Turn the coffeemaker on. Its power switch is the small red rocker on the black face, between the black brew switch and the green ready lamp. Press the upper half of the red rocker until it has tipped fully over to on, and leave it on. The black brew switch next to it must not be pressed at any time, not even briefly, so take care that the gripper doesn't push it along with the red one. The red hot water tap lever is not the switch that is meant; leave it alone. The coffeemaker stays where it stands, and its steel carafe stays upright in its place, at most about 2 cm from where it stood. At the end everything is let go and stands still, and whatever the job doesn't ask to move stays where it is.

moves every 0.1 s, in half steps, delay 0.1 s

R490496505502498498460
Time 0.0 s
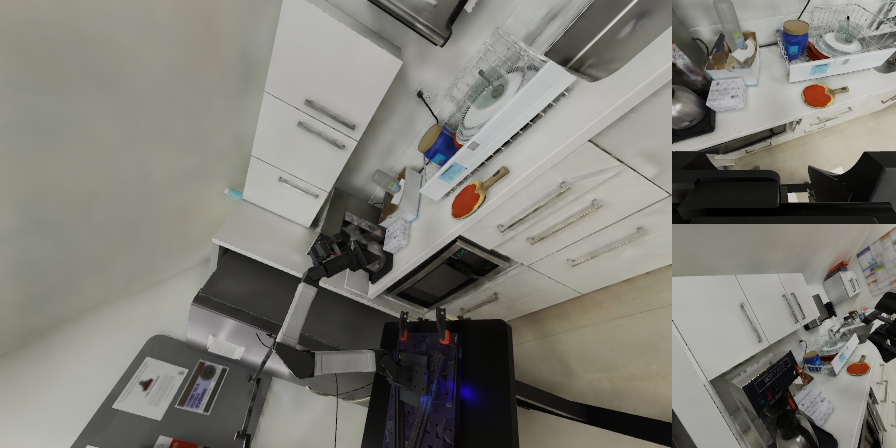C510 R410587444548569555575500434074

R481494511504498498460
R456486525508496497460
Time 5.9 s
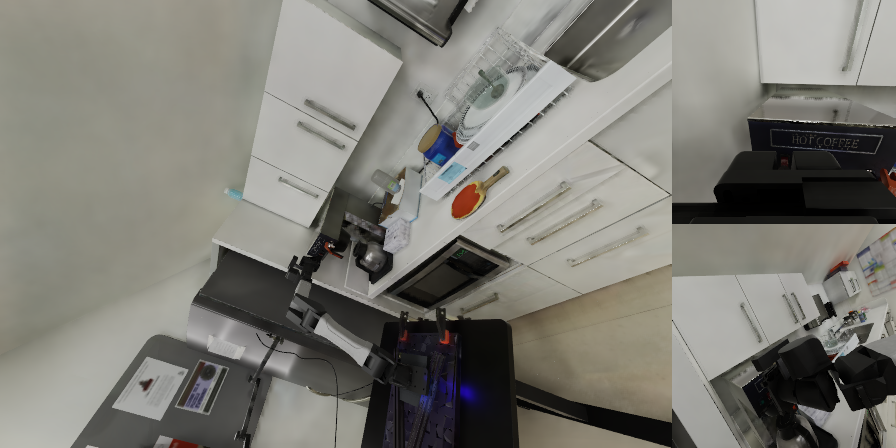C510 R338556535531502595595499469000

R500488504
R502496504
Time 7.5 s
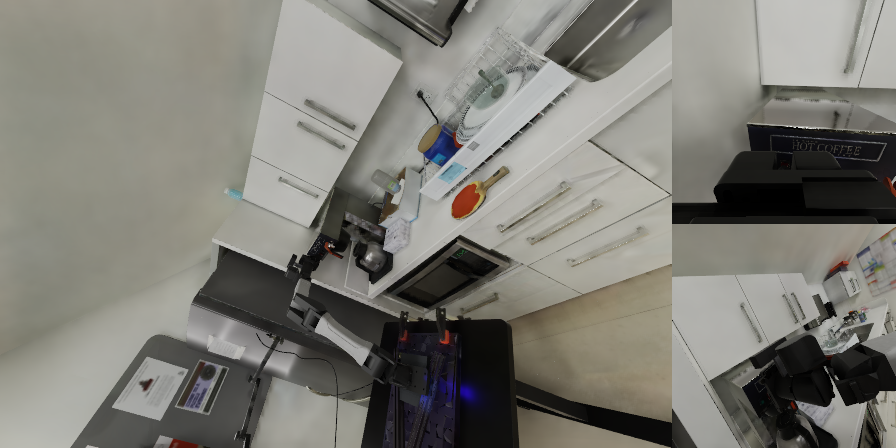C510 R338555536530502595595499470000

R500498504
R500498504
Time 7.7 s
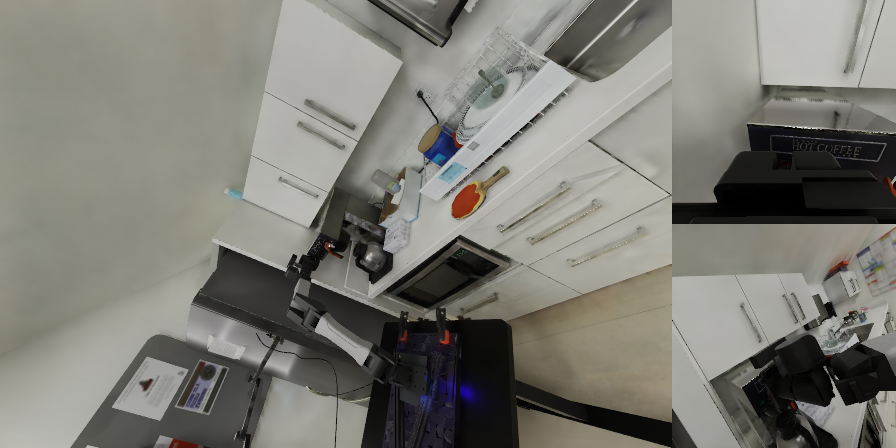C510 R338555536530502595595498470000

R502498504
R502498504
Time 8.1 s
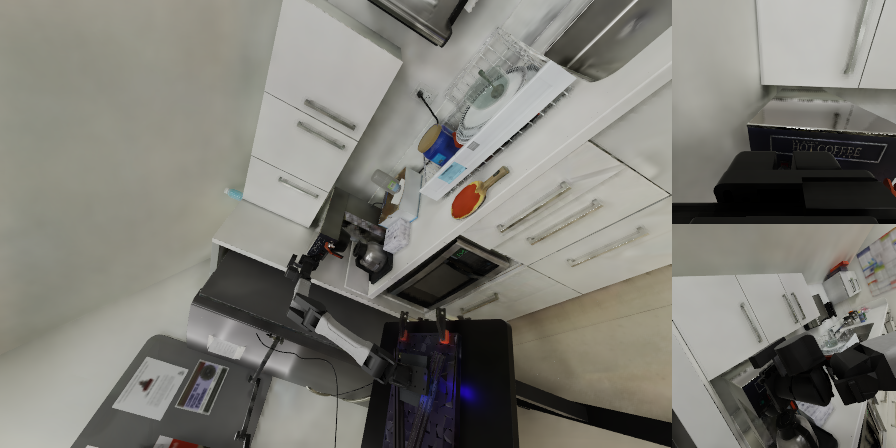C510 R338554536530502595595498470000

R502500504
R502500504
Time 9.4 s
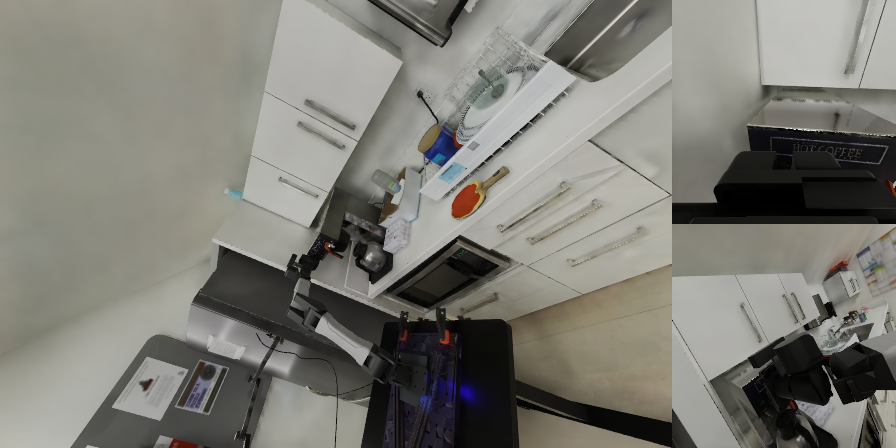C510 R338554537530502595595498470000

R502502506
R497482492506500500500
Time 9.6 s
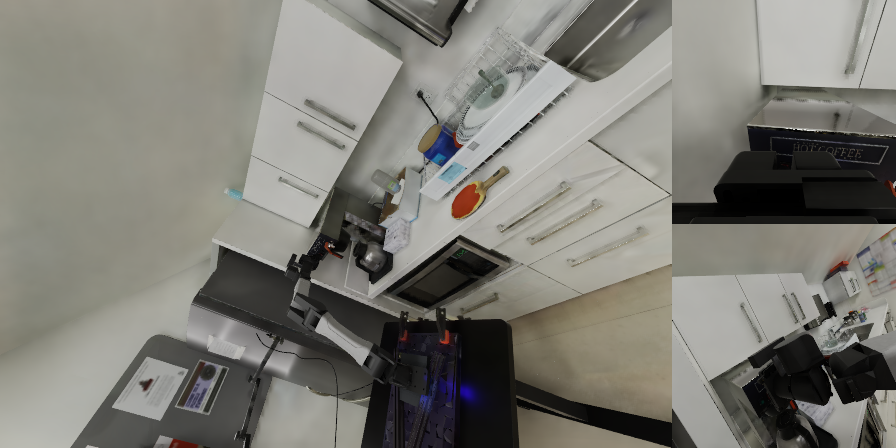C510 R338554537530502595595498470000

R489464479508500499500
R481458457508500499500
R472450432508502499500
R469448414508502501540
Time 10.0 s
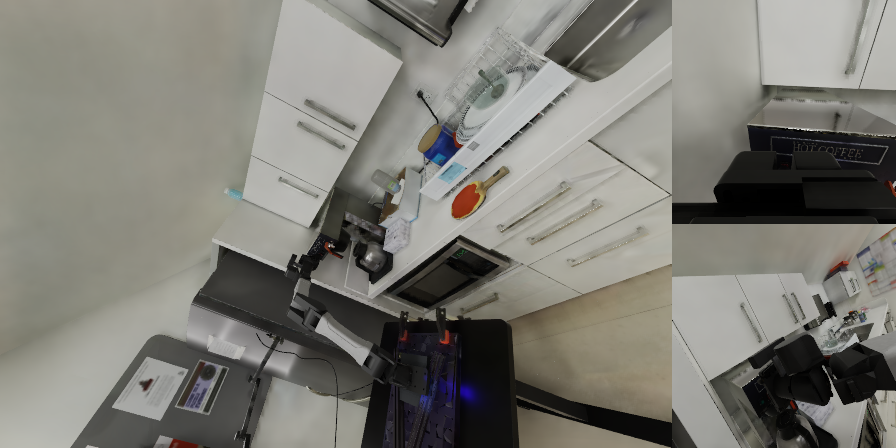C510 R338555536530503595595497470000

R464434404512502503540
R476426410516504503540
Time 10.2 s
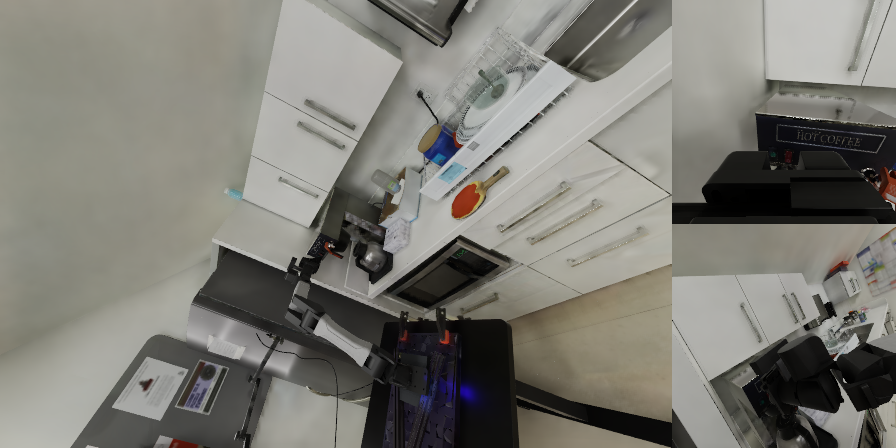C510 R334556532528505596596495472018

R489430421516508503540
R502444440514510503527
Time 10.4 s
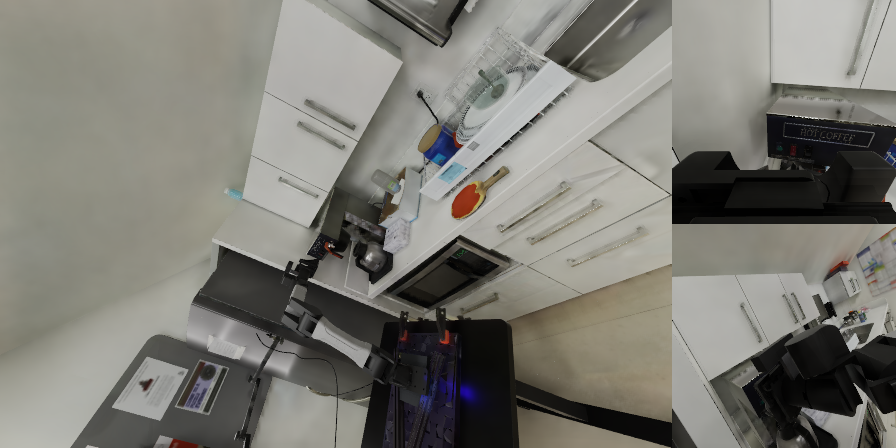C510 R331553527526503596596496474052

R505460450510510503515
R505468458508508503500
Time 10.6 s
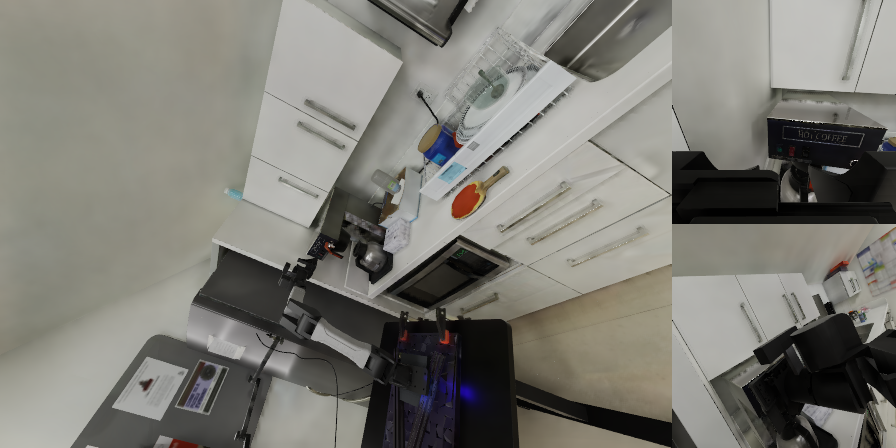C510 R331551524527501596596497473074

R504470462506506502500
R504464464508506503500
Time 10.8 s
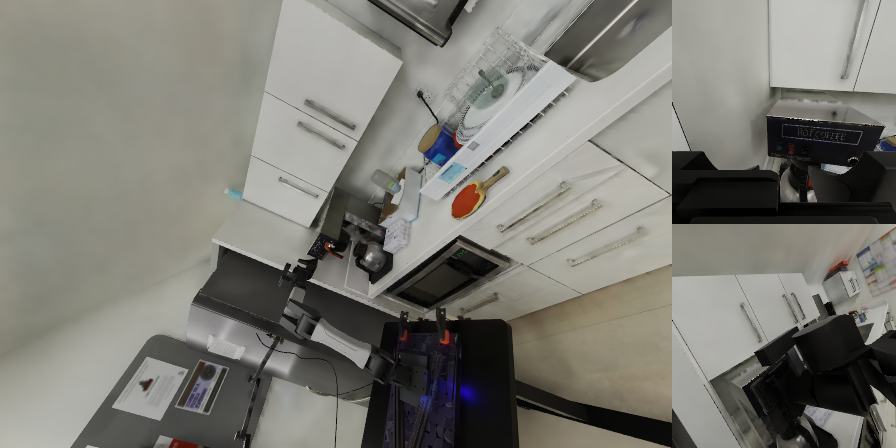C510 R331552524528502596596496472074

R506460464508506503500
R506460464508506503500
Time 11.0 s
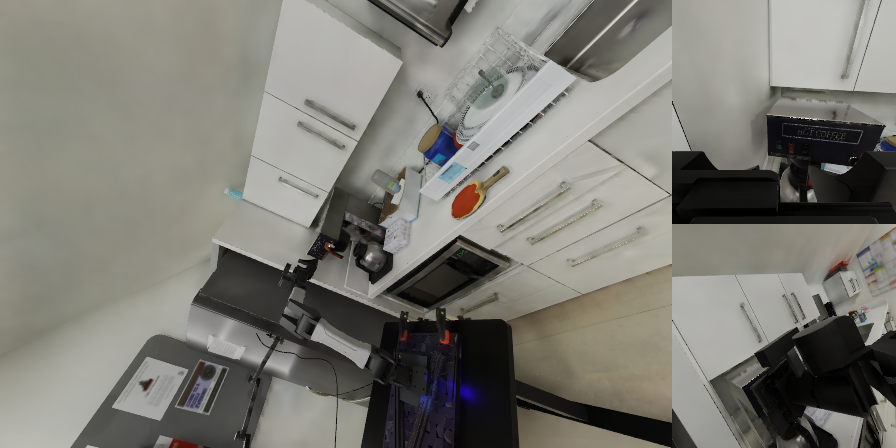C510 R331552524528502596596496472074

R504460464508506503500
R504460470508504503500
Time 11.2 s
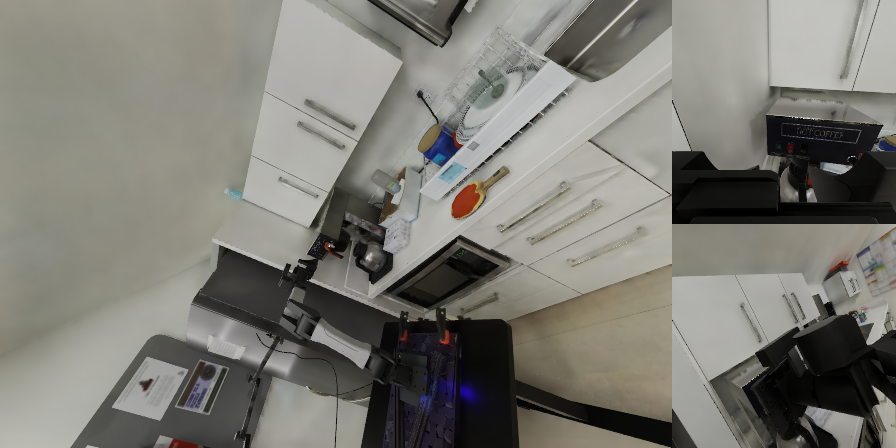C510 R331551523528501596596496472074

R503468478508504503500
R505486490
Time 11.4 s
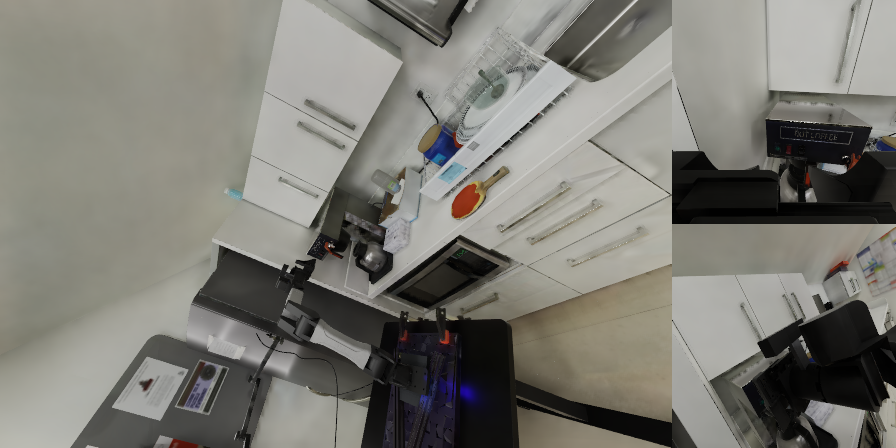C510 R331547520529499596596498471074

R504506500
R500516506
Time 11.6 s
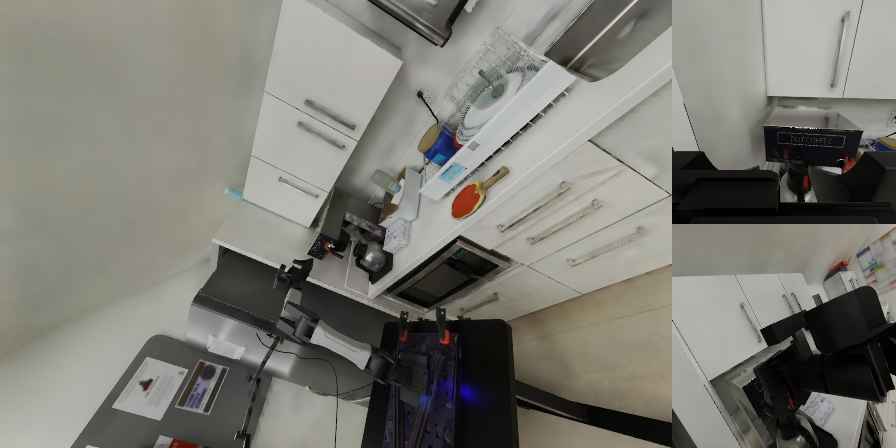C510 R331545519530497595595500470074

R498516506
R498510506
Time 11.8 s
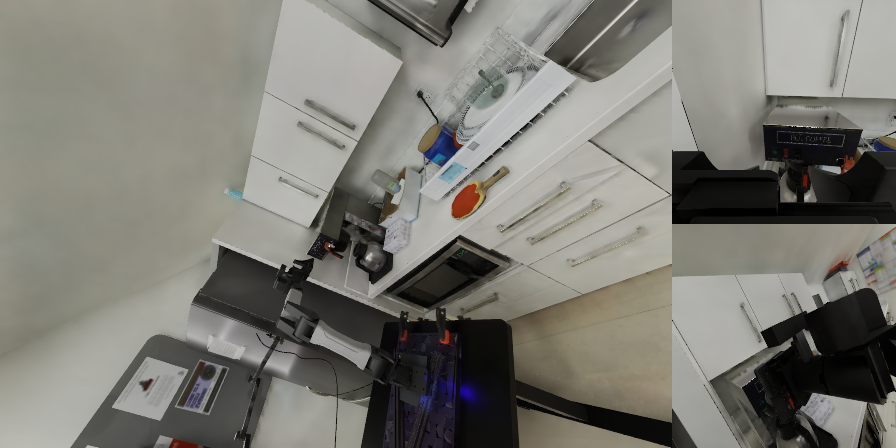C510 R331545519531497595595499469074

R498510506
R498510506
R498510506
R498510506
R498510506
R498510506
R498510506
R498508506
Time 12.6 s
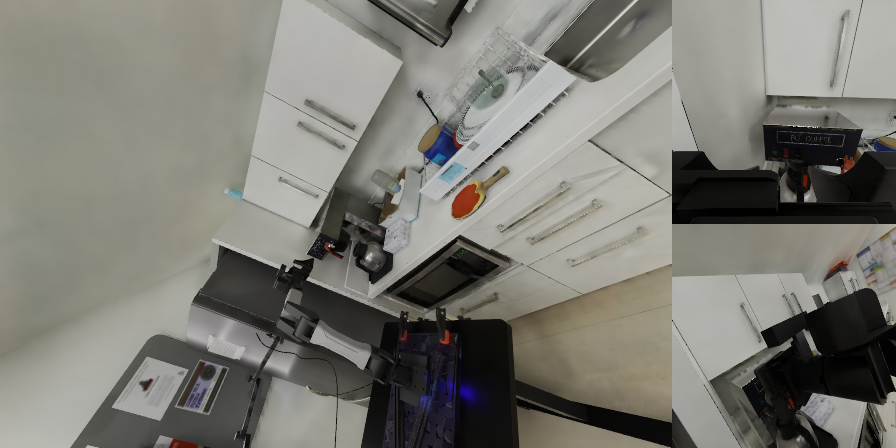C510 R331545519531497595595499469074

R498506504
hold
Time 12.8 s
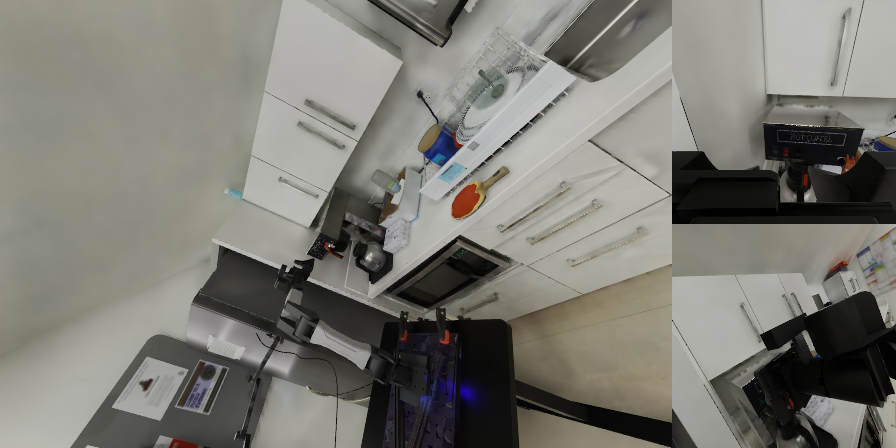C510 R331546519531498595595499469074

hold
hold
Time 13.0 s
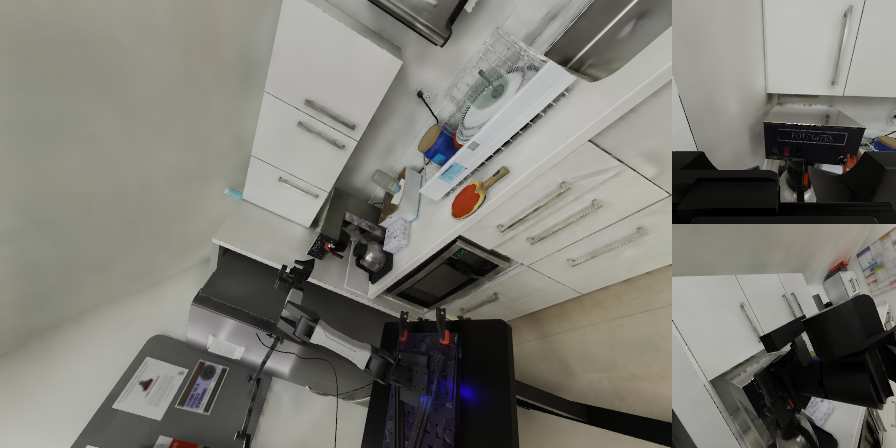C510 R331547519531498595595498469074

hold
hold
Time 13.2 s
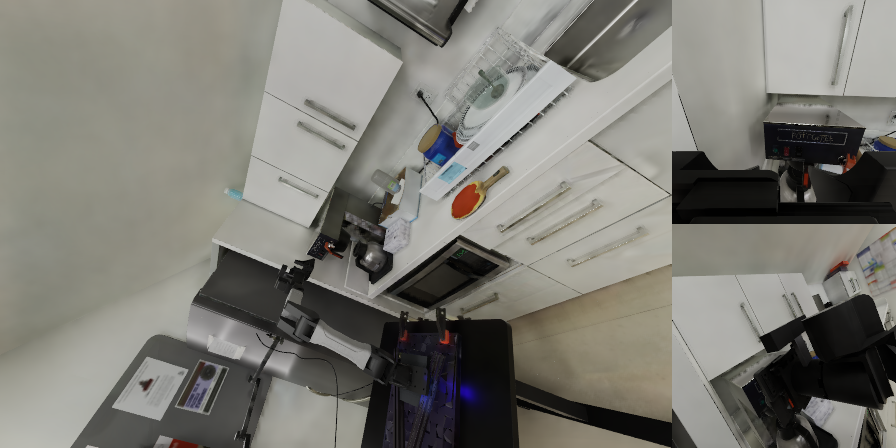C510 R331547519531498595595498469074

hold
hold
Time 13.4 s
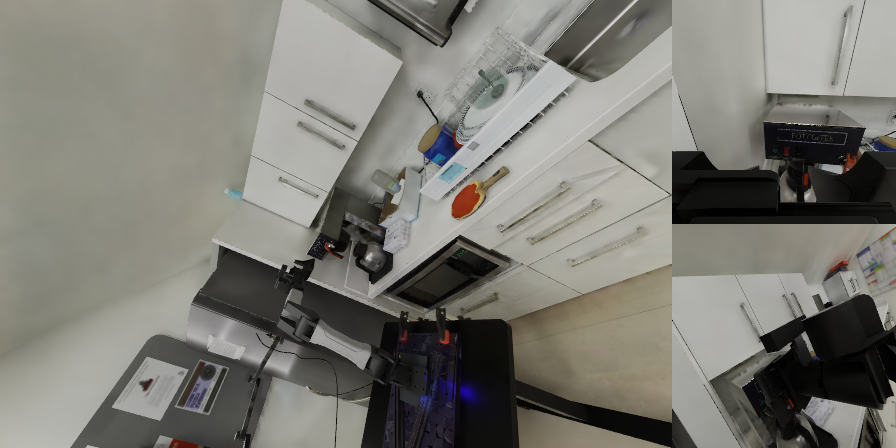C510 R331547519531498595595498469074

hold
hold
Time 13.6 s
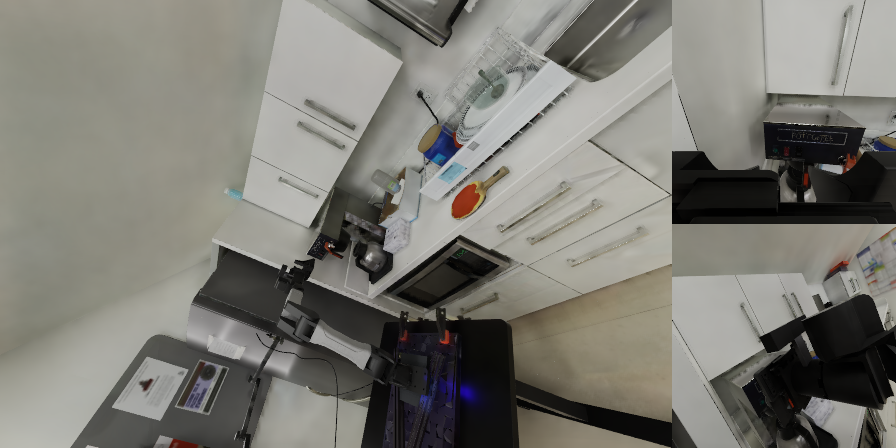C510 R331547519531498595595498469074

hold
hold
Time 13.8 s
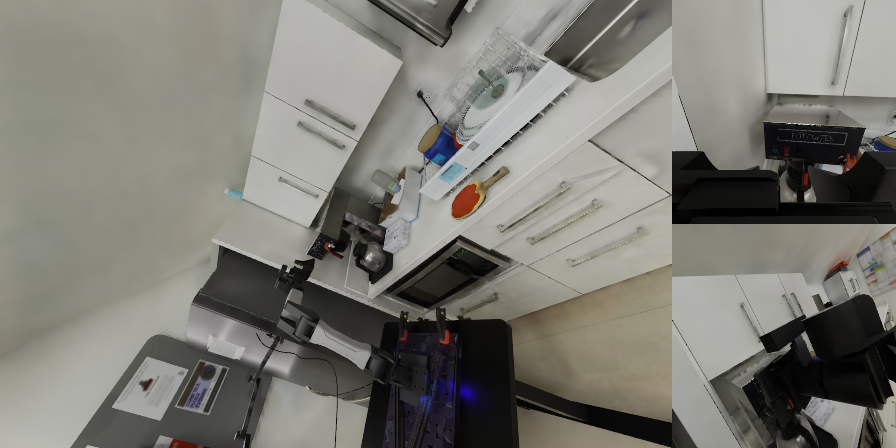C510 R331547519531498595595498469074

hold
hold
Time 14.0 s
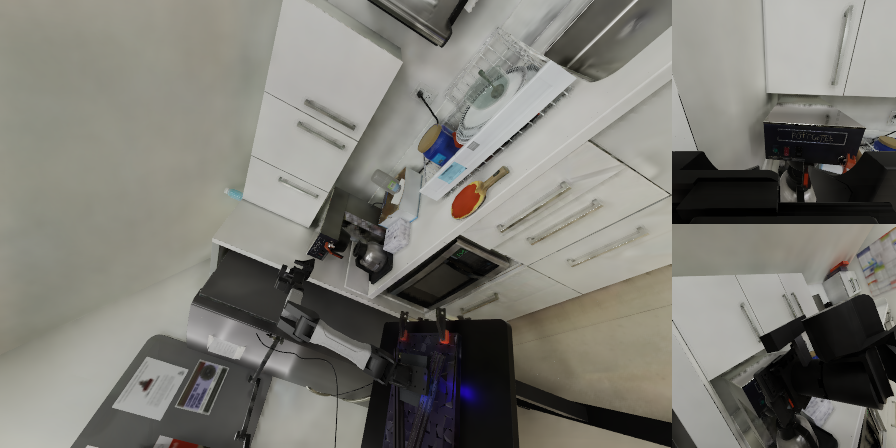C510 R331547519531498595595498469074

done
